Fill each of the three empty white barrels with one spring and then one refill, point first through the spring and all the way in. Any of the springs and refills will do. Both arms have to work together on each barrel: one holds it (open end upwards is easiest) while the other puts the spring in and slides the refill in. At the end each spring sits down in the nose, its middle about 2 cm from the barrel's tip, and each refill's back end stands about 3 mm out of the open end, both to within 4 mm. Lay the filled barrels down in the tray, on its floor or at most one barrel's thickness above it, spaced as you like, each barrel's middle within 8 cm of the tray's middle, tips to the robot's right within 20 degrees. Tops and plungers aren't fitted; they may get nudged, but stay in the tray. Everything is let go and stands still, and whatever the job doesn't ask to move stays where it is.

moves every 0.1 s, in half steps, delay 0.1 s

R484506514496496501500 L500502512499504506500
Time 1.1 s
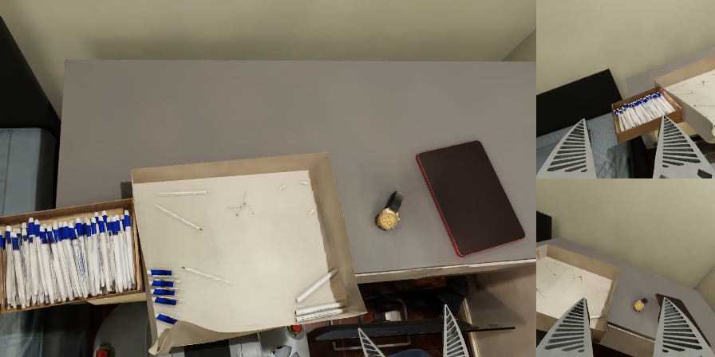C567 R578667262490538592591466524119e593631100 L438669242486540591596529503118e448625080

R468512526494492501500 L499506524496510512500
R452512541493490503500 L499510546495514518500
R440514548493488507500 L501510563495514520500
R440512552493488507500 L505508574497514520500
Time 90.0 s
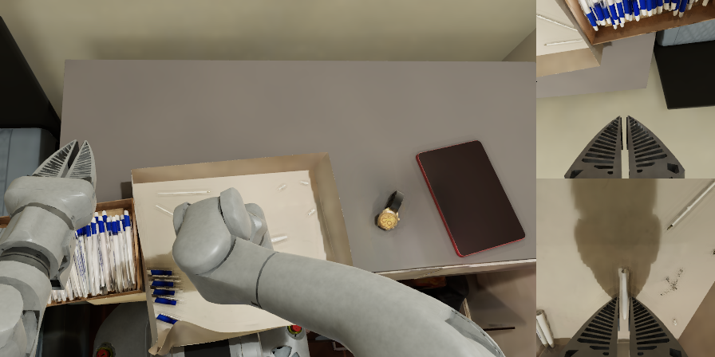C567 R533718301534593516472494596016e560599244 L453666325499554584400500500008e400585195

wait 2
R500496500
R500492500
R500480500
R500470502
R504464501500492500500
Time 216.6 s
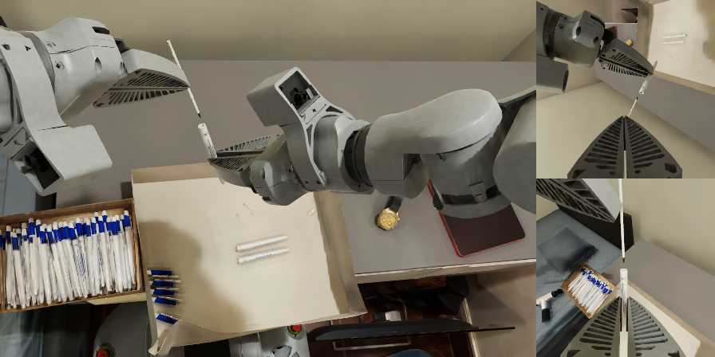C567 R505641311447580529563514576008e611567236 L494613323562563547436575484000e413575210

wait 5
L498506500500502502500
L498512500499502504500
L501516496
L503520494
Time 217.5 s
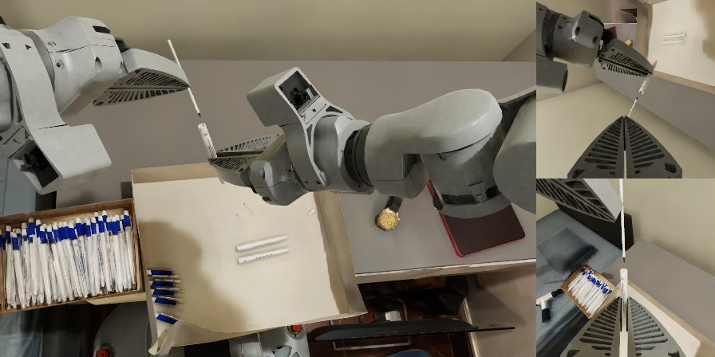C567 R505641311447580529563514576008e611567236 L495613323562563546435574486000e413575210

L501522494
L499524494
L501526492
L501528492
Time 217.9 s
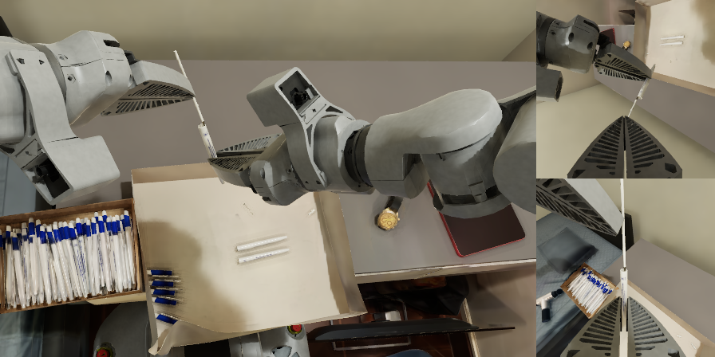C567 R505641311447580529563514576008e611567236 L496616321562564546434574486000e412576209

L504532488
L506536485
L509540483
L506540485
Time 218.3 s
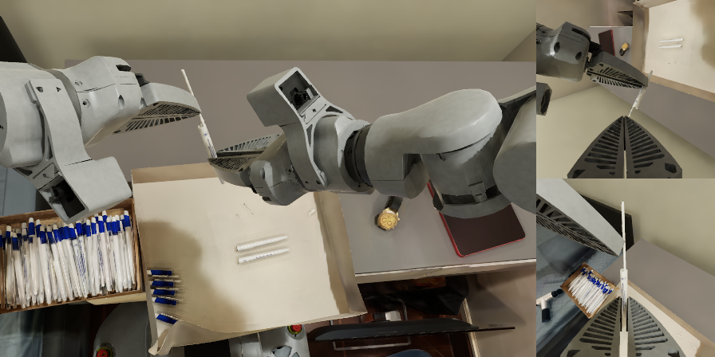C567 R505641311447580529563514576008e611567236 L498622319562564546434574486000e410579207

L504532488
L499522494
L496512497498498500508
L496506499498498500508
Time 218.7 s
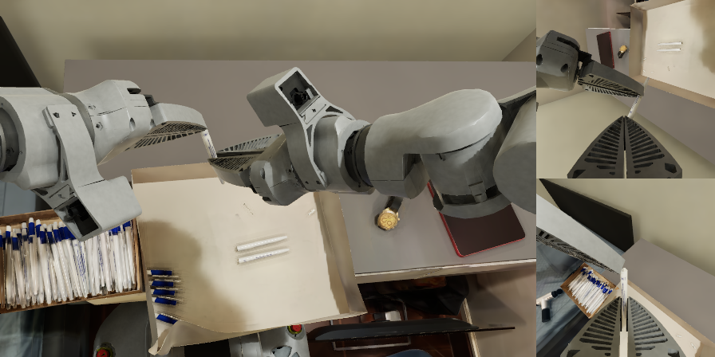C567 R505641311447580529563514576008e611567236 L500626317562564546434574485000e409582206

L496504501500498500508
L496504499
L494504501
L494504501
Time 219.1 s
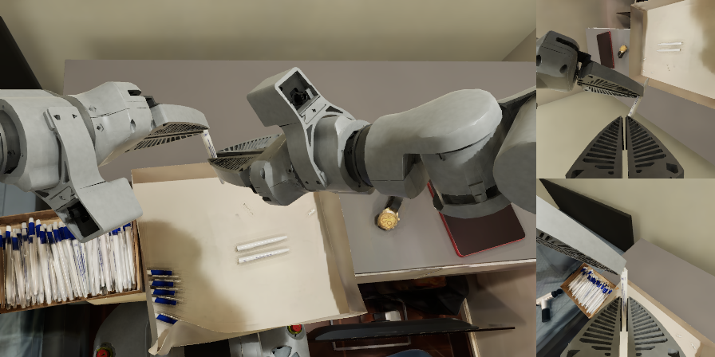C567 R505641311447580529563514576008e611567236 L500626317562564546435574485004e408582206

L496502501
hold
L492498499
L486494496
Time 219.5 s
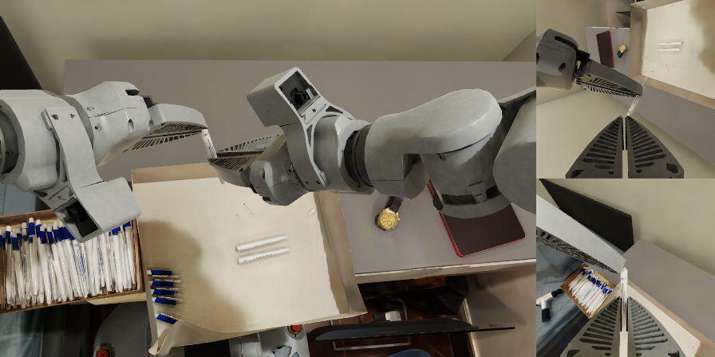C567 R505641311447580529563514576008e611567236 L499626317561564547435574485004e408582205

L483490493
L485488492
L489488494
L491488495
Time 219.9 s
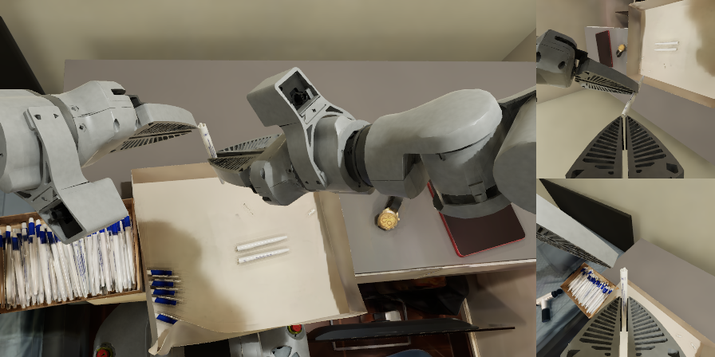C567 R505641311447580529563514576008e611567236 L496625316561564547434574484004e407581204

L491488495
L491490495
L491490495
L492490497
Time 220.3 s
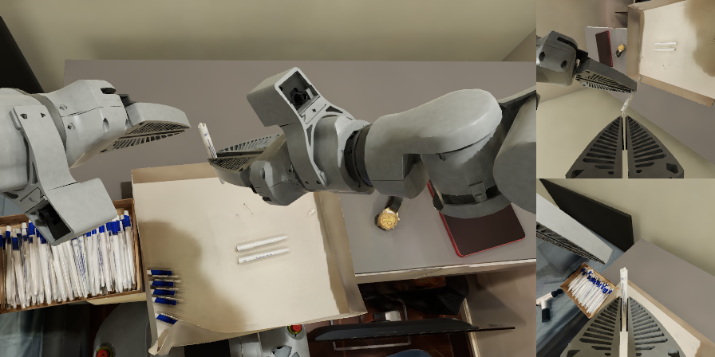C567 R505641311447580529563514576008e611567236 L494624315561564547434574484004e406581203

L498492498
L500494498
L503496496
L503496496
L503496496
L502496498
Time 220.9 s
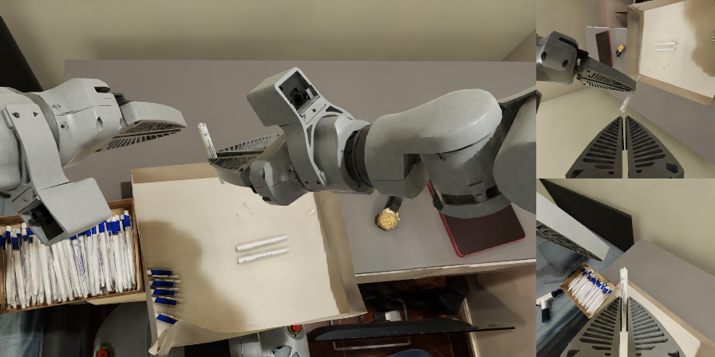C567 R505641311447580529563514576008e611567236 L493624315561564547435574484004e406581203

hold
hold
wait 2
R507508493501494494500 L491500495501500504500
R516516488502488488500 L481498491501498506500
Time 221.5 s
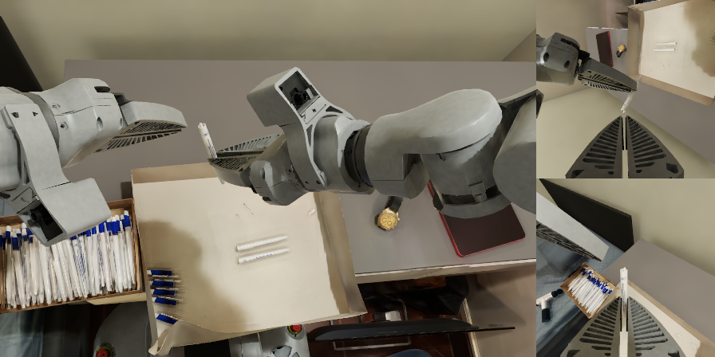C567 R505642310448580528563513577008e611567236 L493623315561564547434573485004e406580202

R533536481499482482500 L482506497504494511500
R544550476497478479500 L487514504506492515500
R537542479498484484500 L491516505504492513500
R535546479498484484500 L495520509502492512500
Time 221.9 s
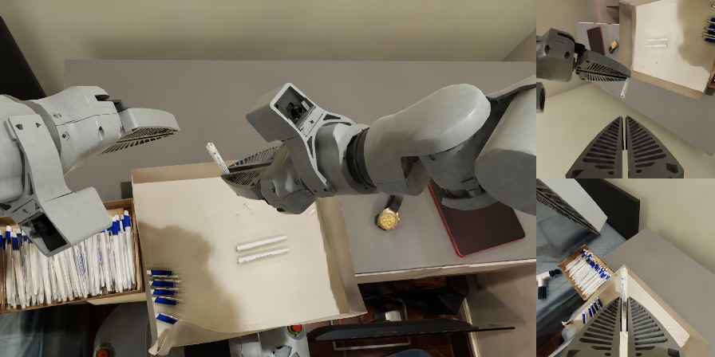C567 R511649307454586522553507584008e609567237 L491624314554567551429569485004e405580201

R542558478497480479500 L496528514504492515500
R538556477497482481500 L503526510504494513500
R535558481497484481500e490520511 L503526510504496513507
R539564481497482479500e488524512 L500532512504494515507
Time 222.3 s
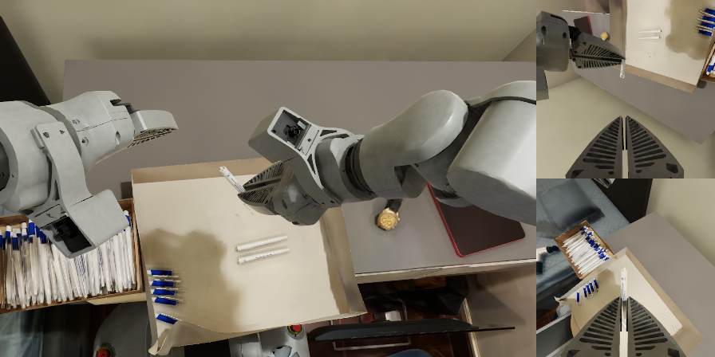C567 R519659304463592517543501591008e607568238 L489628317545570555424562483007e405580201

R533562479497484481500 L503528510504494515505
R533562483497484481500 L503530510504496515500
R533568483497480479500 L498532514506496515500
R526558488499482482500 L498528512504496513500
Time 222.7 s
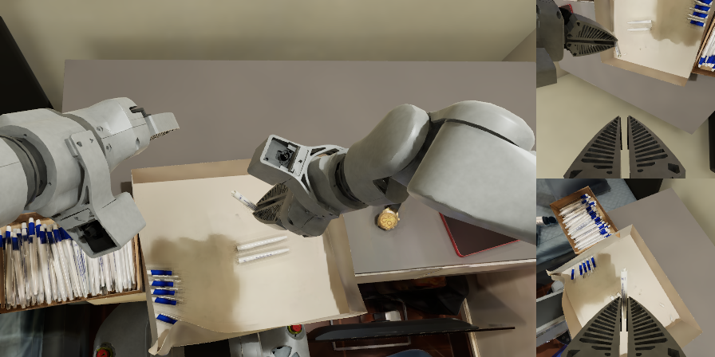C567 R526671301475596511531497595008e604571240 L489633320535572560418555482010e407581203

R522558487499484482500 L497530510504496513500
R524566487497482477500 L494534513508498515500e507494509
R520556489499484482500 L497530510506498513500e505492507
R514556488499482480500e465526515 L488516514508498513500
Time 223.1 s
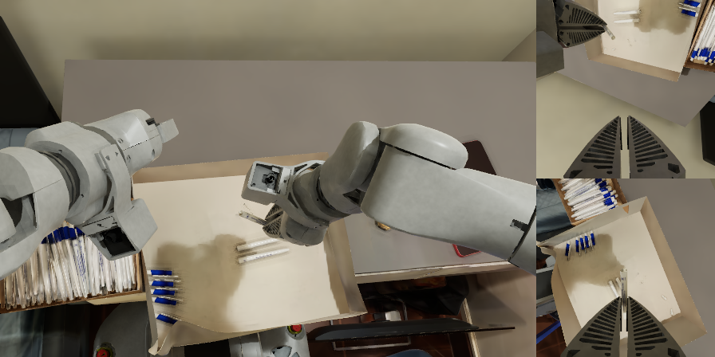C567 R530682299486599508519494598008e598573243 L488639321528573563414548483010e408581205

R520566487499480476500e455532518 L479524517510496518500
R512552484497486481500 L488524510506498513500
R512550484499486480500 L489530506506500513500
R514558486502480472500 L478536511508500517500
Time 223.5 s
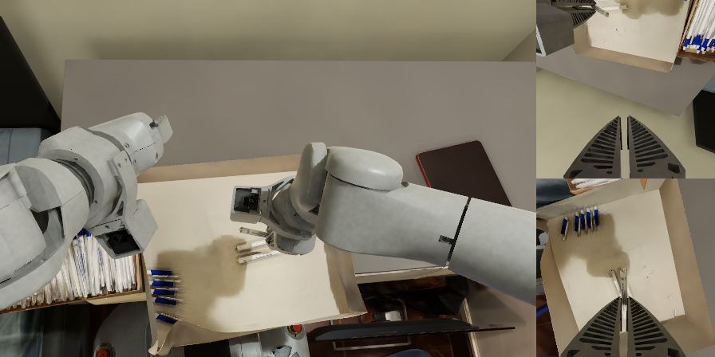C567 R532693298499600508506492600008e589577245 L484642324519571567410539484010e408582206

R511566477501478468500 L472544510509500520500
R504564474501478468500 L468542510511500520500
R500560472503478468500 L463544505510502518500
R498556469503478466500 L459542504510504518500e488508486
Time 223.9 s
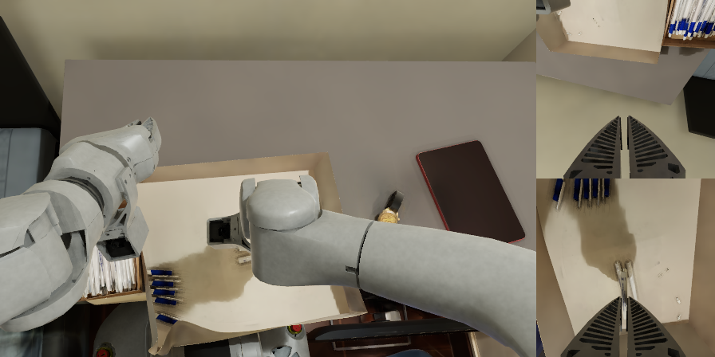C567 R534705294519598511489491599008e575583247 L478649327510568572405528487010e408584205

R496552471504482470500 L451544501511504520500
R492548473503484476500 L449536503514504518500
R498538484502490484500 L448540498512504516500
R501530490501494490500 L446542494510504518500
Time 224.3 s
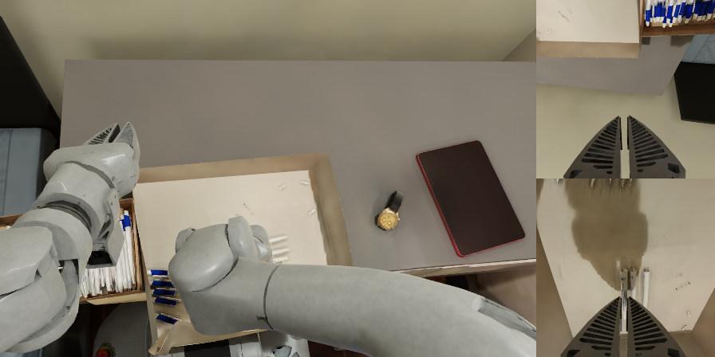C567 R532714289533593516477492597008e562589246 L468657328504562578402516492010e405587202

R504516499 L467528493504504511500
R506510499 L473524492505504509500
R506506501 L469524493507504509500
R506506503 L469528491505504509500
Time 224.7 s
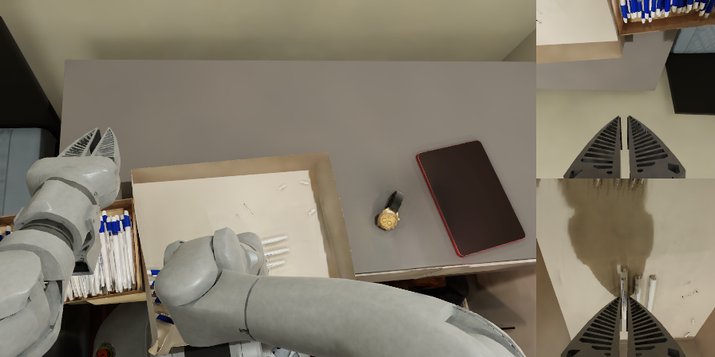C567 R532717288535592516476492597008e559592245 L461661327501559581400508496010e403589198

R505504505 L475520492505502507500
R506504503 L481518493503502507500
R506502501 L485518494501504504500
R506502503 L487514494501504504500
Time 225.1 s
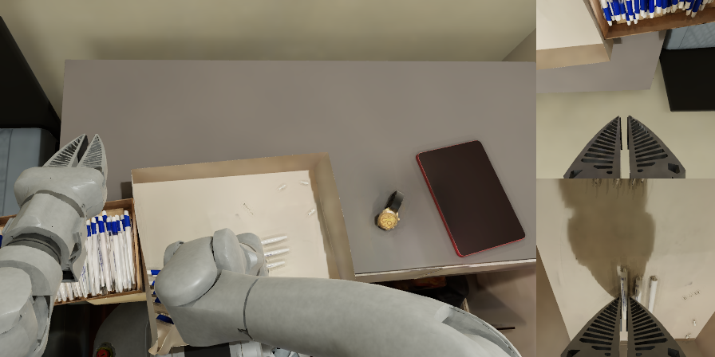C567 R532717288535592516476492597008e558593245 L457663326501556583400504498010e401590195

R506502503 L487514492
R506502503e494492499 L491512493501502504500
R504502503e492490499 L491512495
R495498503 L495512495
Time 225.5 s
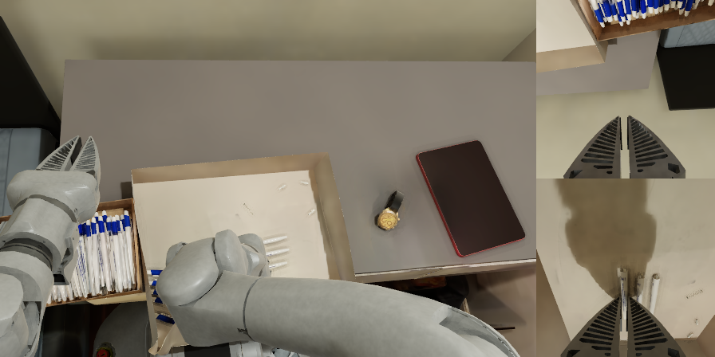C567 R533718288535592517476492597008e558593245 L455664325500556583400502499010e400590194

R500500502500500500514 L495508495502502502500
R500500502500500500506 L495508495503502505500
L497508495
L500508498
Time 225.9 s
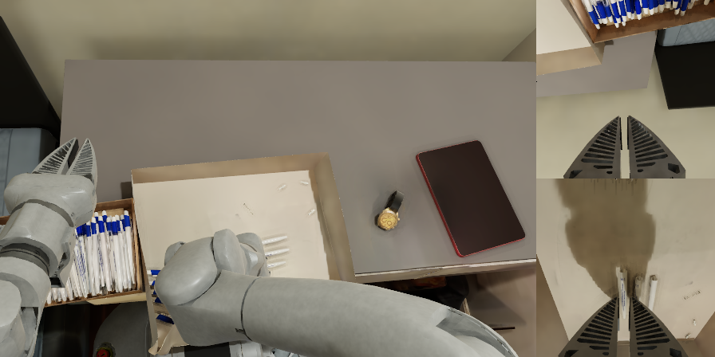C567 R533718289535592517475492597016e558592244 L454665325500555584400500500010e400590193

L498504500
L498504500
L500504498
L500504498
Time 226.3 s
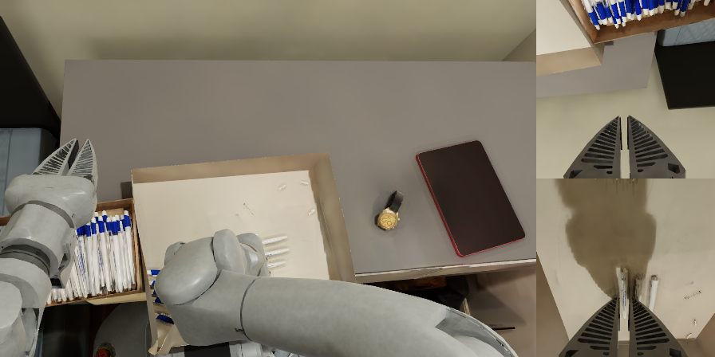C567 R533718289535592516476492597015e557592244 L454665325500555584400500500010e400591193

L500504500
hold
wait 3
R500496500
R500492500
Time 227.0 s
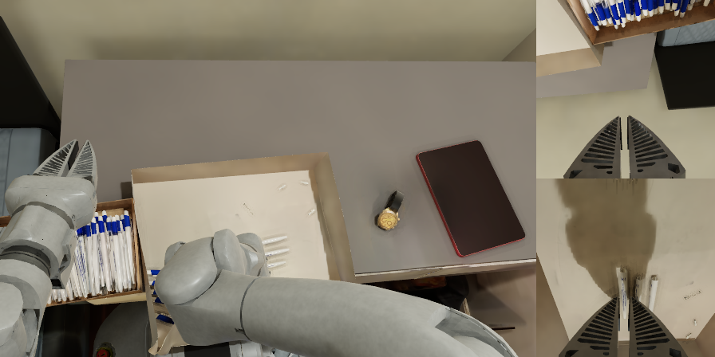C567 R533718289535592517476492597015e557591244 L453666325499554584400500499010e400591193

R500482498
R501474496
R508460501500504498500
R514450502500508498500
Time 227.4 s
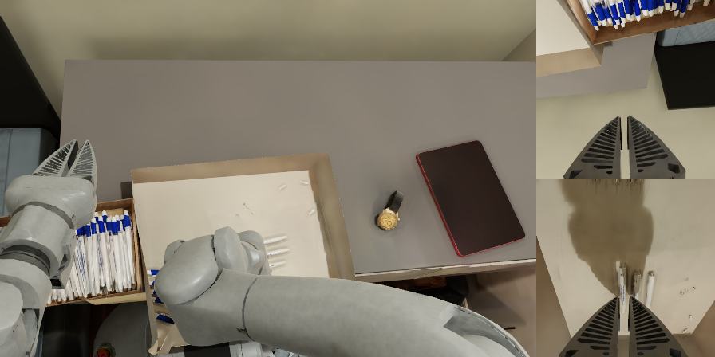C567 R534713289536592517476492597015e559587245 L453666325499554584400500499010e400591193

R537432509502512498500
R559420515503516496500
R568410518503514505525
R571410514506512513525
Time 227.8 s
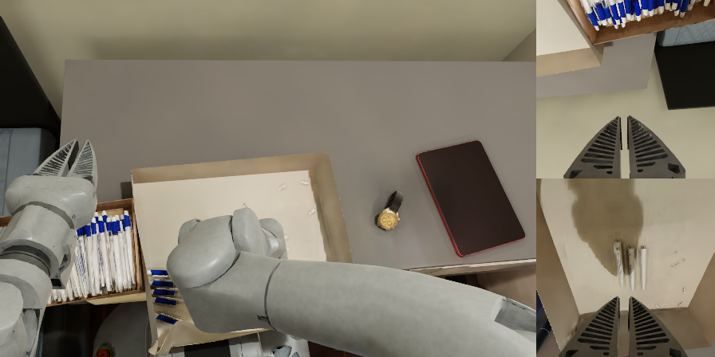C567 R543699291538591515484491598025e567577245 L454666325500554584400500499010e400591193

R567406514509514522515
R565404511512514526500
R561408509516518527500e633424459
R556416504521522525500e623440449
